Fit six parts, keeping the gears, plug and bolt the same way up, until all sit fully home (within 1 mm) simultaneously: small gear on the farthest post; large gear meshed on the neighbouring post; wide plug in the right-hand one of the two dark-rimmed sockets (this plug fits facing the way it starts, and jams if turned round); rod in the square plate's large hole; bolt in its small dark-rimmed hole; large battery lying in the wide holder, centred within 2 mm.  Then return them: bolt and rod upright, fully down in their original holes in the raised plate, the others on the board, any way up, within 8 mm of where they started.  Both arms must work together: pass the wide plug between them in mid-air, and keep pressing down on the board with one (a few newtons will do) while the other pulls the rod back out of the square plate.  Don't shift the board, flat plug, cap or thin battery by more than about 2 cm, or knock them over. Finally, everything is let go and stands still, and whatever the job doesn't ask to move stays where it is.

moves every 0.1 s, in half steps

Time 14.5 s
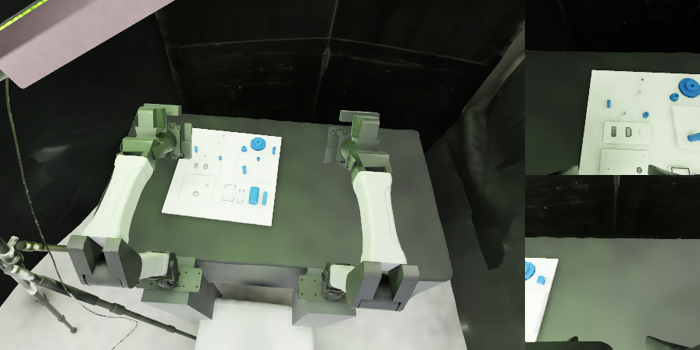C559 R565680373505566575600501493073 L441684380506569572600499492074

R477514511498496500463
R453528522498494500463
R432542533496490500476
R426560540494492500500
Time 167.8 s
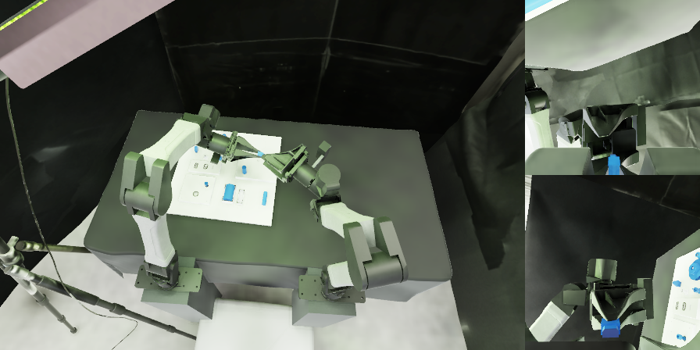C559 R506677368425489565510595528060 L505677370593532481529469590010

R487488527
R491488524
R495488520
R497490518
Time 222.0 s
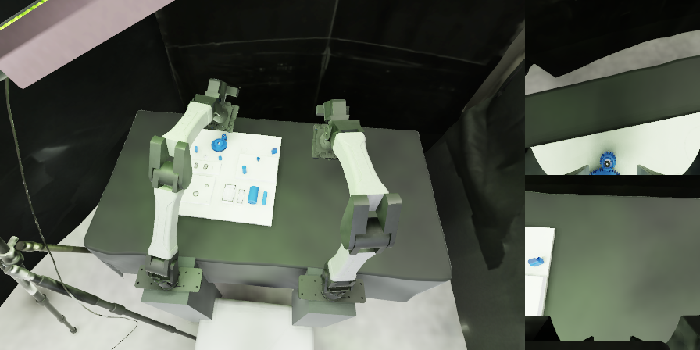C559 R555699383502587550600500495040 L469720430516583553595502469051

L488524503500504496500
L488520503500504496500
L488518503500504496500
L488514503500504496500
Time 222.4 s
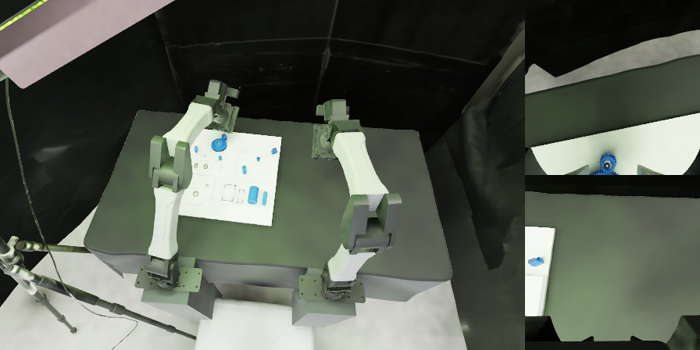C559 R555699383502587550600500495040 L469721430516583553595502469051

L488514503500504496500
L490512501
L494506500
hold
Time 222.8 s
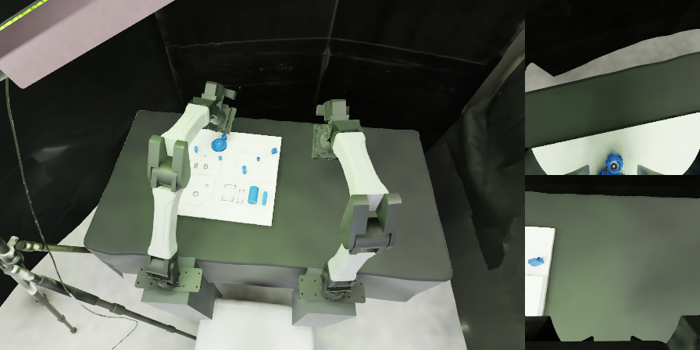C559 R555699383502587550600500495040 L467723430517583553595500468051

L506496500
L504498498
L504498498
L502498498
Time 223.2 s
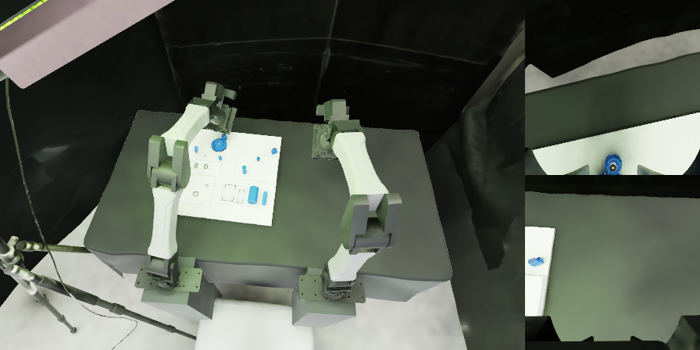C559 R555699383502587550600500495040 L468724430518583553595500468051

L502496498
L502496498
L502496498
L502496498
L502496498
L502504498500500500488
L502510498500500500488
L500514500
L502514502
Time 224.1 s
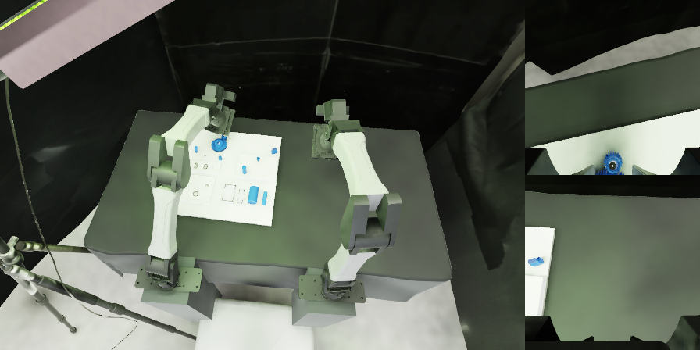C559 R555699383502587550600500495040 L467725429518584552595500468041

L502514506
L504514506
L502510506
L502504508
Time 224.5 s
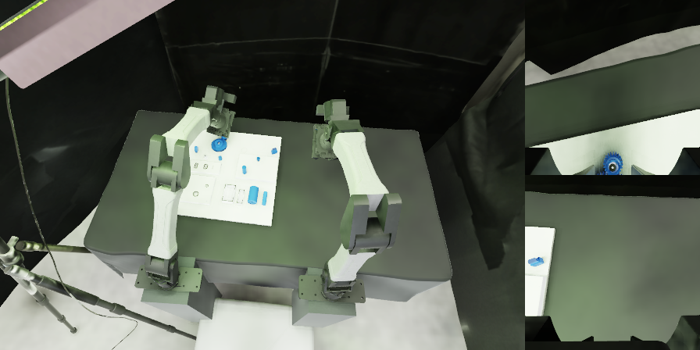C559 R555699383502587550600500495040 L467728429518584552595500468039

L502500508
L502502506
L502502504
L502502504
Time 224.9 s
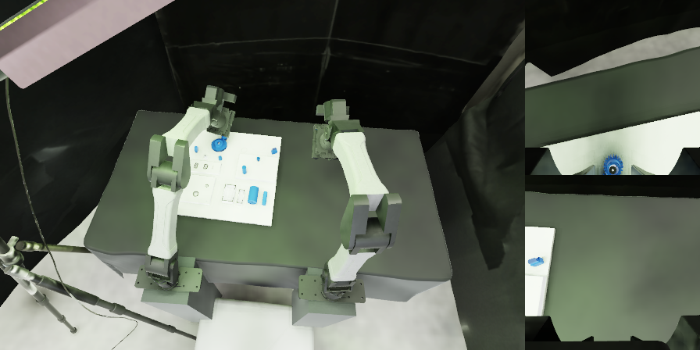C559 R555699383502587550600500495040 L467727430518583553595500468039

L502502504
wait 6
L500504500
L500506500
L500506500
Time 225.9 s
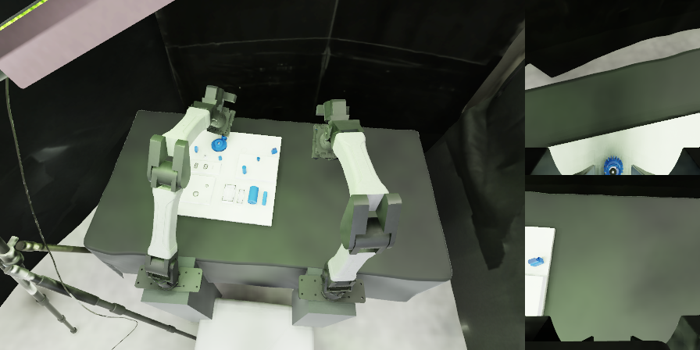C559 R555699383502587550600500495040 L468727430518583553595500468039

L502506500
L502504498
L502504498
L502504498
L502504498
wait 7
L498502500500500500462
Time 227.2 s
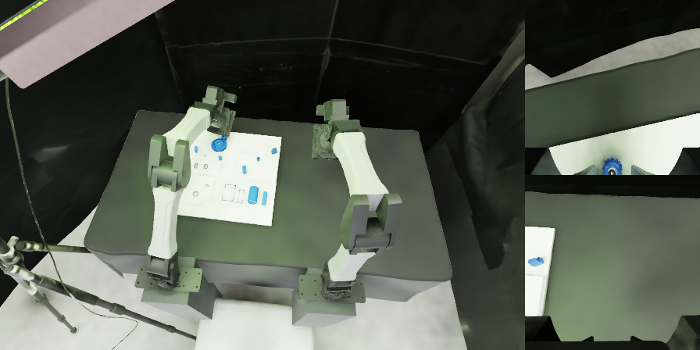C559 R555699383502587550600500495040 L468728430518583553595500467032

L498502500500500500462
L498502500500500500476
L500500498498500500488
L500500498498500500488
L500500498498500500488
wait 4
L498488500
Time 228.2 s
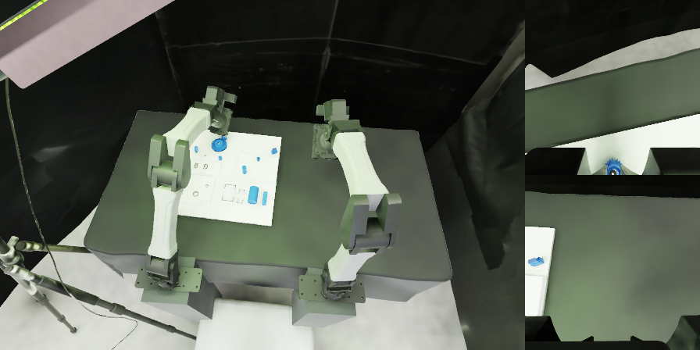C559 R555699383502587550600500495040 L468728431518583553595500468013

L498474500
L498464500
L498452500
L498446500
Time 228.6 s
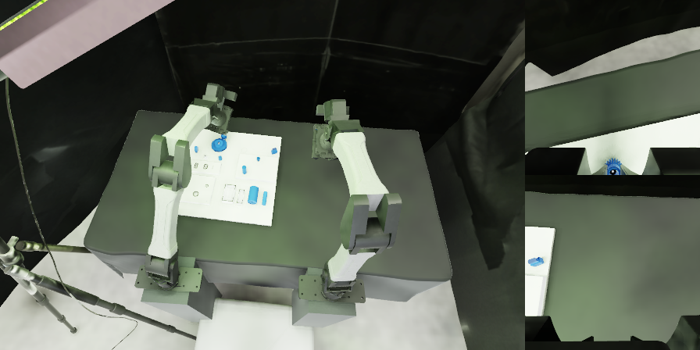C559 R555699383502587550600500495040 L468725431517584552595500468013

L498446500
L508442492
L515436485504500498490
L535446470
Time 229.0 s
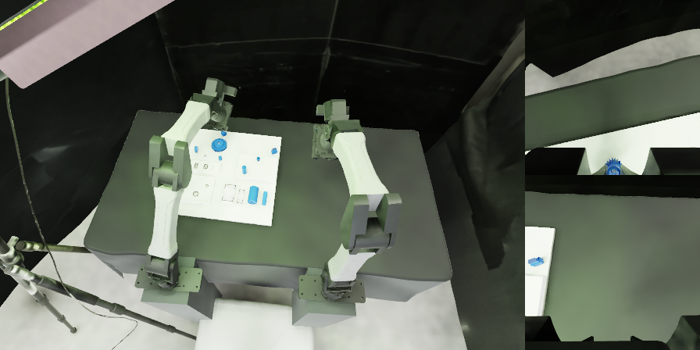C559 R555699383502587550600500495040 L469721430518584551595500468013

L552450459
L562448453508500498490
L564442451510498498490
L556432461516494497490
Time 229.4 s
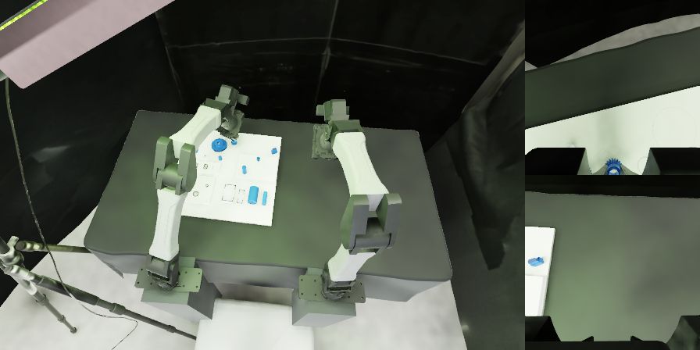C559 R555699383502587550600500495040 L480723421520587545593497464013

L553424473522492497490
L541444484524492497490
L534460492524492497490
L518464505522492495490
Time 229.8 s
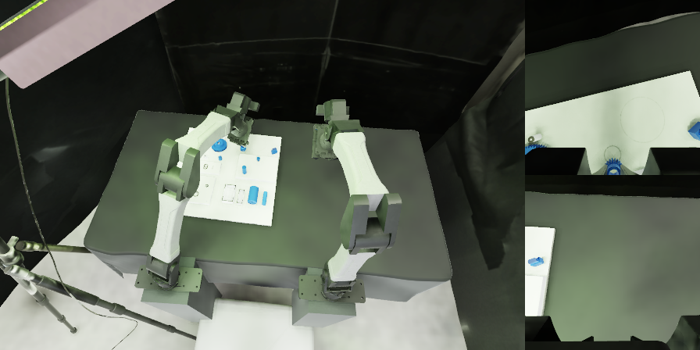C559 R555699383502587550600500495040 L488724414519587546593498464013

L503472516522492495490
L495470524522492495490
L493472526522492497490
L495466526522494497490
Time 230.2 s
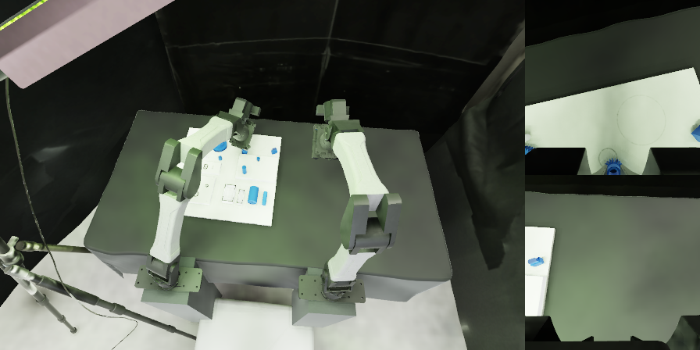C559 R555699383502587550600500495040 L489728414519586547594498465013

L493472522520494497490
L491476518518494497490
L491482514514494499490
L491486512510494501490
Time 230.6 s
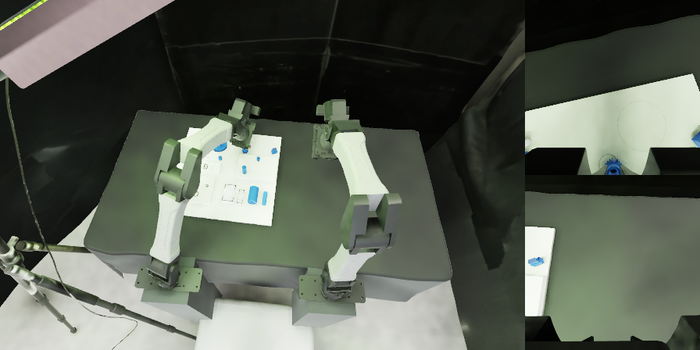C559 R555699383502587550600500495040 L489728415520584550594498466013

L489488511508496502490
L488492509508496502490
L488496509506496502490
L488496509506496502490
L488496509506496502490
L488496509506496502490
L488496509506496502490
L488496509506496502490
L488496509506496502490
L490496506506496504490
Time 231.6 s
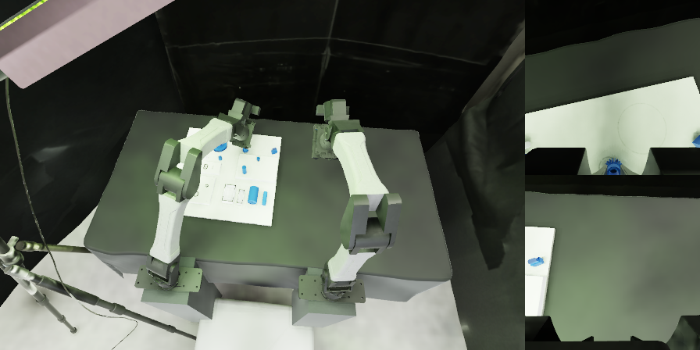C559 R555699383502587550600500495040 L490728416520583552594498466013

L490496502504496504490
L492496500
L490496499
L492496496
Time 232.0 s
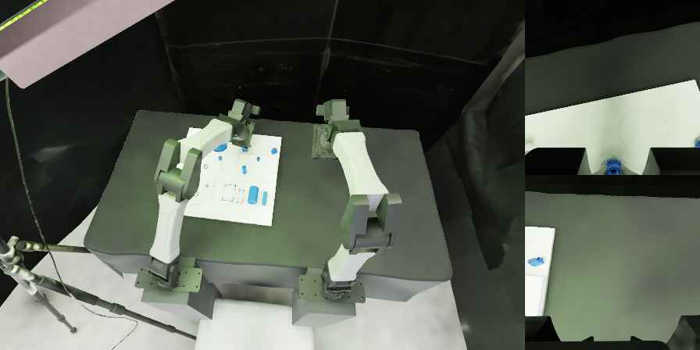C559 R555699383502587550600500495040 L489728417520582553594499467013

L492498496
L496498494
L496498494
L496498494
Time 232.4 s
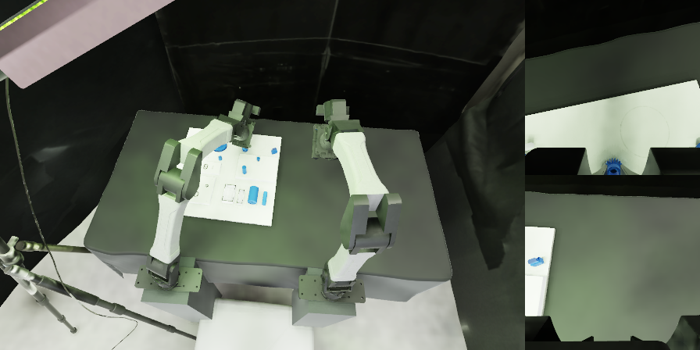C559 R555699383502587550600500495040 L489728417519582554595500468013

L498498494
L498498494
L498498494
L500498494
L500498494
L500498496
L500498496
L500498496
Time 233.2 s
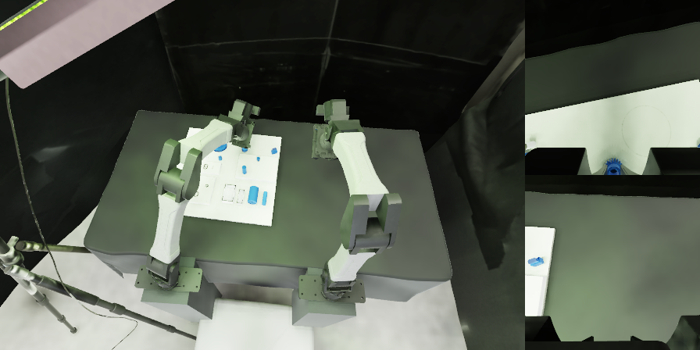C559 R555699383502587550600500495040 L489728416518582554595501468013

L502498496
hold
hold
hold
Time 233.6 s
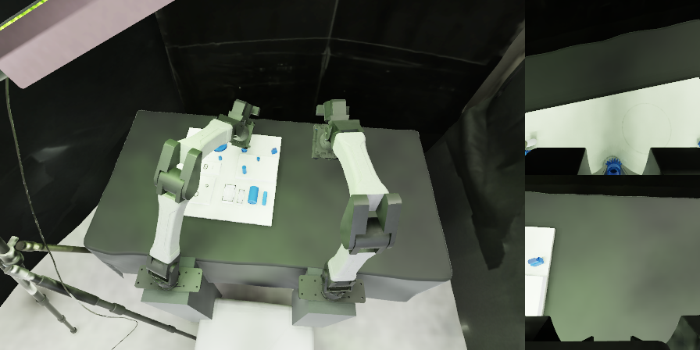C559 R555699383502587550600500495040 L488728416517583553595501468013

hold
L502498502500502498540
L502496502500502498540
L502496502500502498537
L507492512506502496515
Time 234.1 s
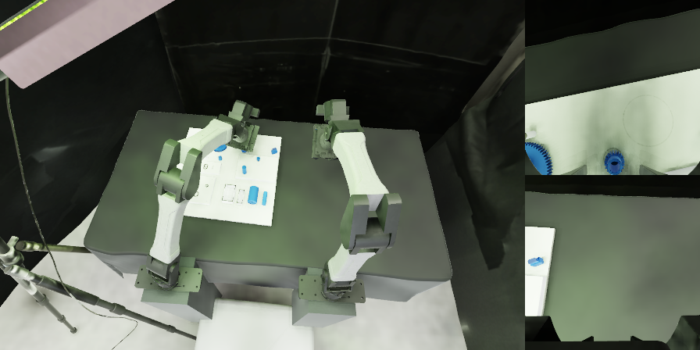C559 R555699383502587550600500495040 L488729414516585550595501468055

L509476518510502494500
L509464520514502493500
L509452522516500491500
L511440523518500491500
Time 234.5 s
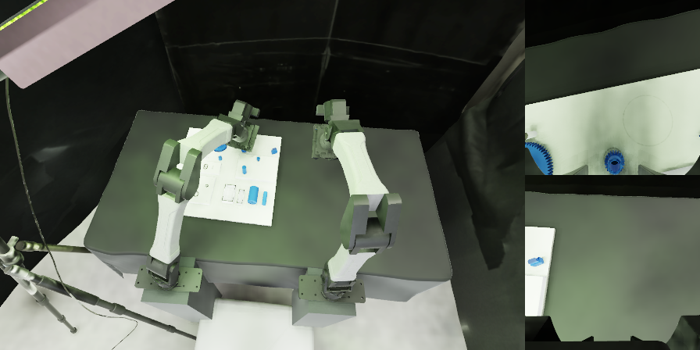C559 R555699383502587550600500495040 L488728414516585551595501468053

L495432520514500493500
L481428519508500498500
L455438522508500498500
L433446527510500496500
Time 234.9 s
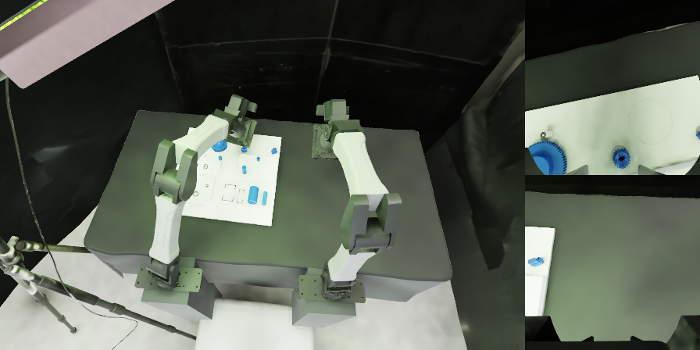C559 R555699383502587550600500495040 L484722415516584552595501468053

L419458528510502496500
L417470524510502496500
L451482516508504496500
L465488514510506496500
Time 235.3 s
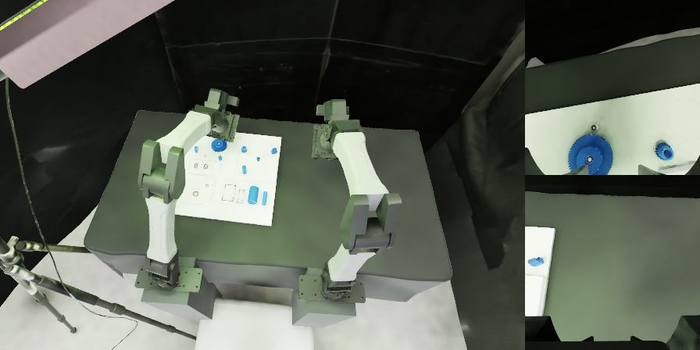C559 R555699383502587550600500495040 L470719418515583553596501471053

L473484517512508493500
L471480521514508493500
L477472527516506493500
L483480529518504495500
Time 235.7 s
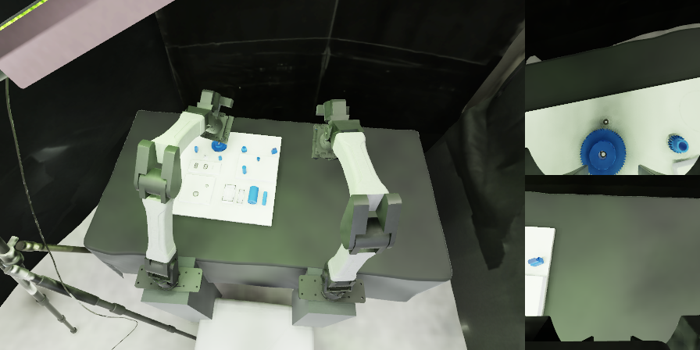C559 R555699383502587550600500495040 L465721418517584552595500469053

L495488524516504495500
L501496522516504495500
L501498522514502493500
L499496524514502493500
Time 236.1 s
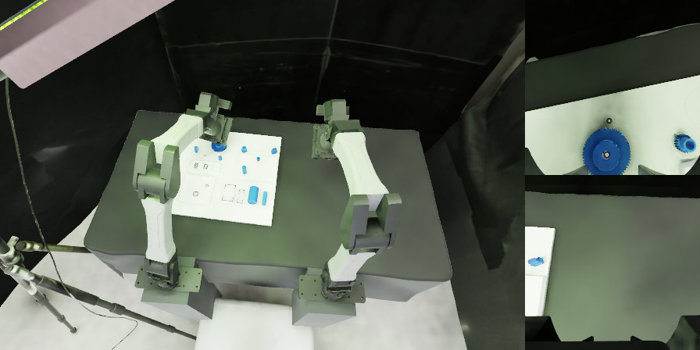C559 R555699383502587550600500495040 L464723417518583553595500468053

L497494526516502495500
L497496528516502495500
L499496524514500495500
L501490524514500495500
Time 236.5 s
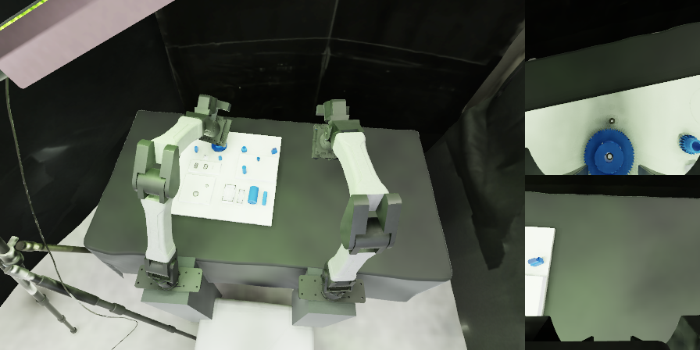C559 R555699383502587550600500495040 L464725418518582554595500467053

L501488524514500495500
L501486524512500495500
L501486522512500495500
L501486522512500495500
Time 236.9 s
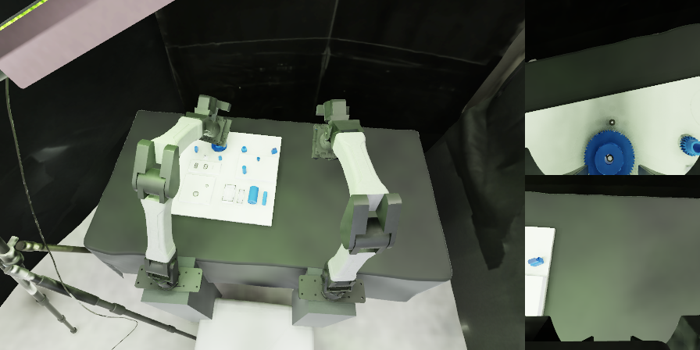C559 R555699383502587550600500495040 L464725418518582554595500467053

L501486522512500495500
L501486518510500496500
L501490512506500498500
L502492506
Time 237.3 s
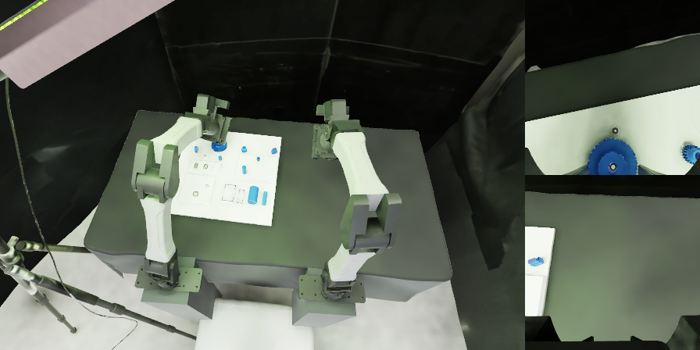C559 R555699383502587550600500495040 L463724421520579558595500468053

L502494502
L502496500
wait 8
L500504500
L500512500
L498518500
L498518500
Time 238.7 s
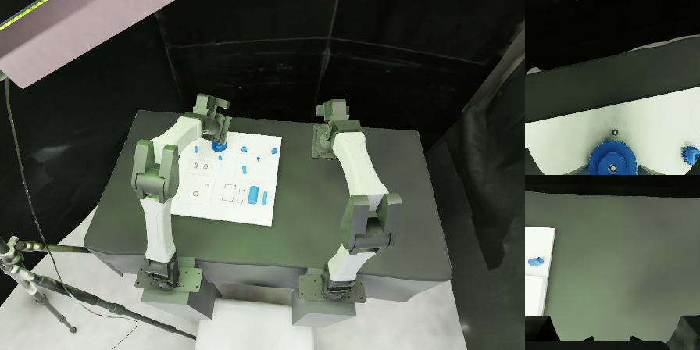C559 R555699383502587550600500495040 L464724421520579558595500468053

L498524500
L498530498
L498536498
L498534496
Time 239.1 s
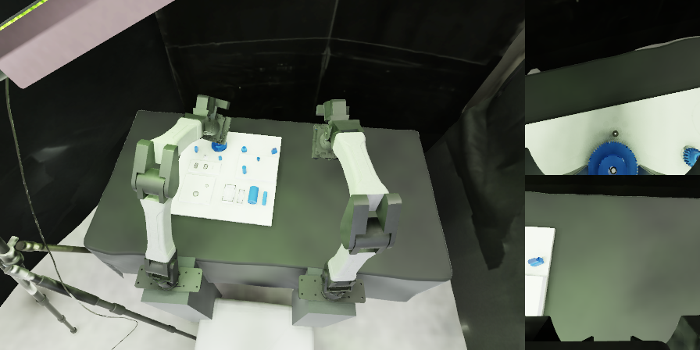C559 R555699383502587550600500495040 L464724421520578559595500468053

L498530498
L498528498
L498526498
L498526496
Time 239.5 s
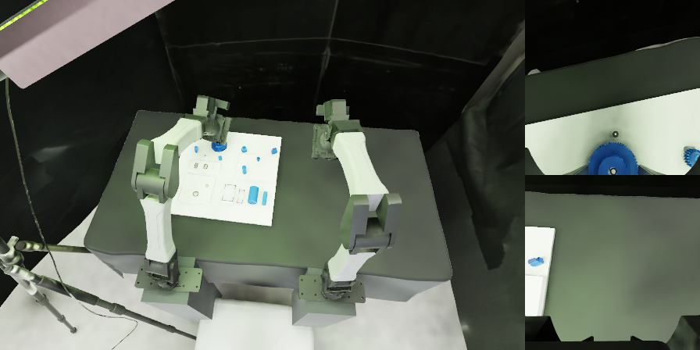C559 R555699383502587550600500495040 L464725422520578559595500468053

L498528496
L498528496
L498524496
L498520498
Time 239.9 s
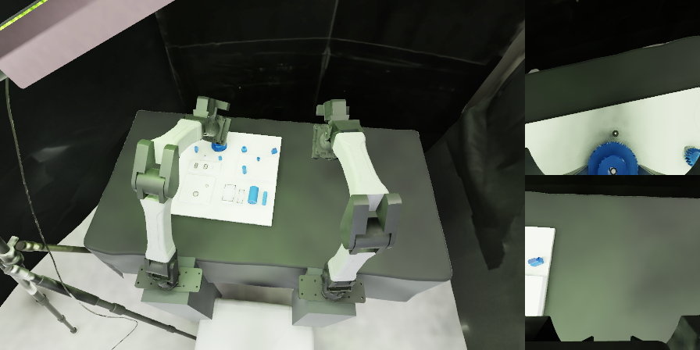C559 R555699383502587550600500495040 L464725421520578559595500468053

L498520498
L498518498
L498518496
L498512496
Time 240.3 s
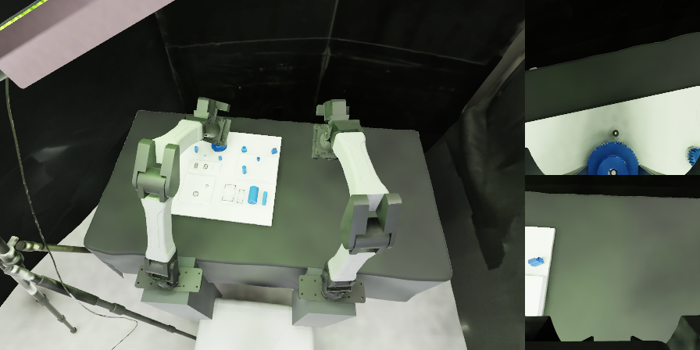C559 R555699383502587550600500495040 L464727421520579558595500467053

L498506498
hold
hold
hold
L500498500502500500460
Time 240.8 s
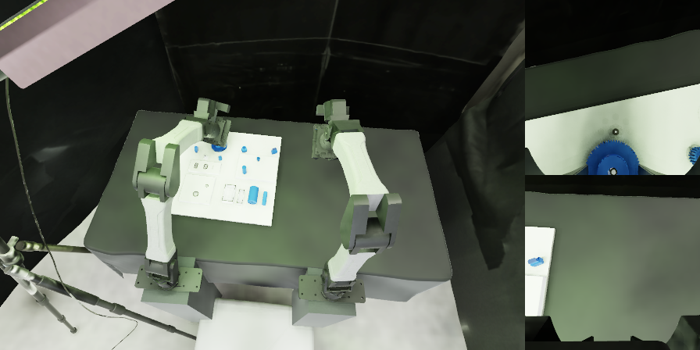C559 R555699383502587550600500495040 L463728421520579558595500467046

L500498500502500500460
L500498500502500500461
L502498500500500500471
L500498498500500500471
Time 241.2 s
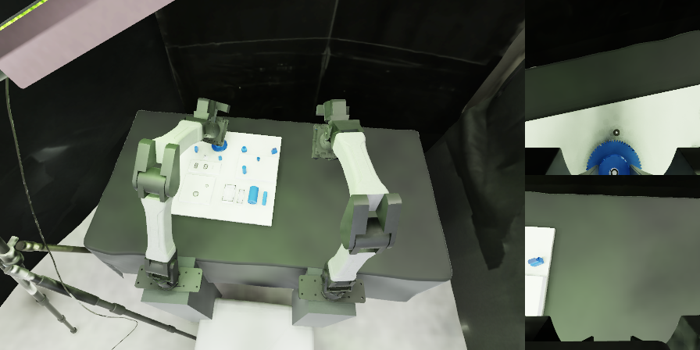C559 R555699383502587550600500495040 L463728421520579558595500468030

L500498498500500500471
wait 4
L500488500
L498476500
L500464500
L500454500
L498442500
L500432502
L516418501
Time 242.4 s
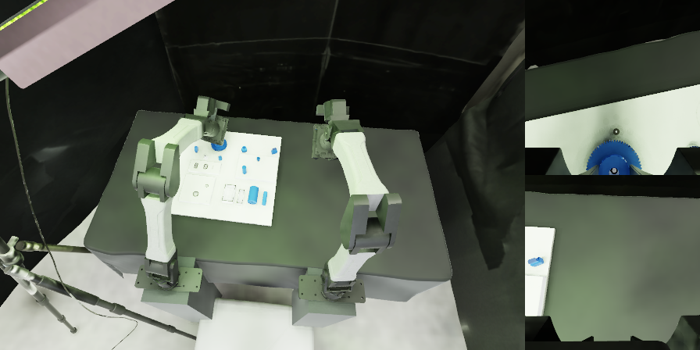C559 R555699383502587550600500495040 L463726421520580557595500467030

L532408500
L560416501
L582430502
L602448499
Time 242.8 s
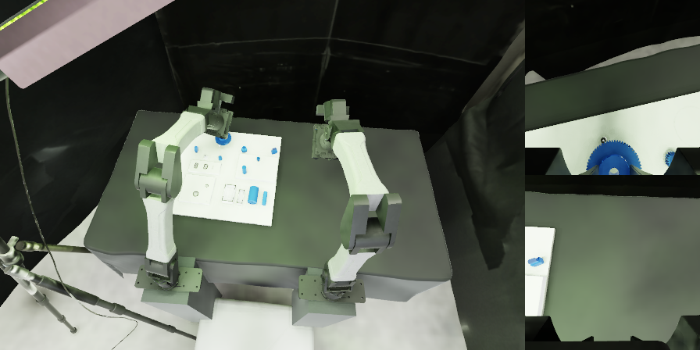C559 R555699383502587550600500495040 L471717422522578558594500465030

L604466499502496498490
L594484503500494500490
L578500502496490502490
L576508502496488504490
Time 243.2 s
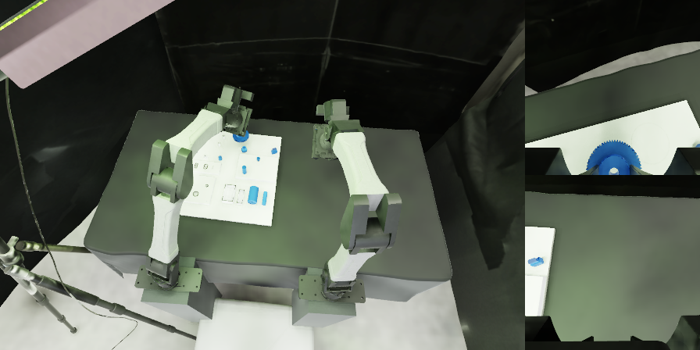C559 R555699383502587550600500495040 L487715423525577559593499463030

L580506502496488502490
L558498503498490502490
L556504503500490502490
L548510504500490502490
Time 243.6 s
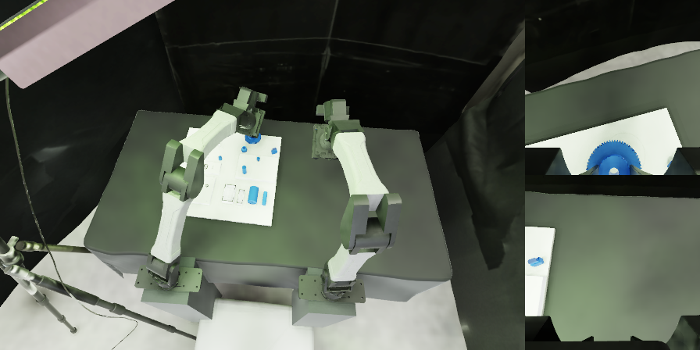C559 R555699383502587550600500495040 L497717423524577558593498464030

L538510504500490504490
L526520503500492504490
L518524499500492504490
L512524503502492502490
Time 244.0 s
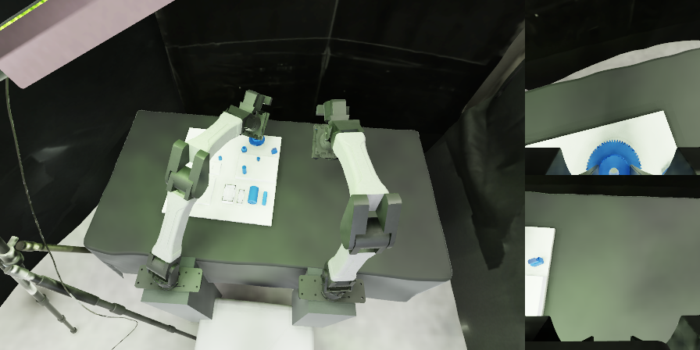C559 R555699383502587550600500495040 L500720423523578558594498465030

L510528505502494502490
L510532503502494502490
L512528503502494502490
L512524503
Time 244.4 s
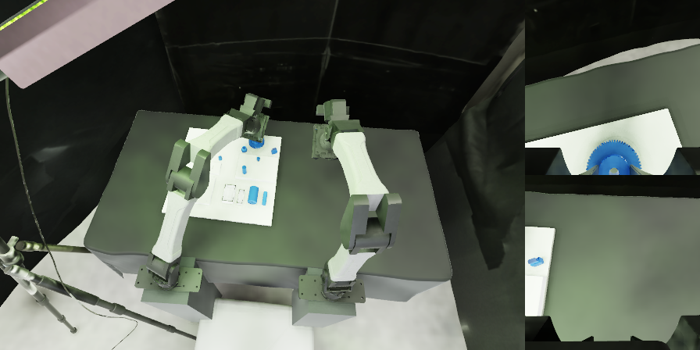C559 R555699383502587550600500495040 L500724423522579558594499465030

L512522505502494502490
L512518505
L510518503
L510518503500496504490
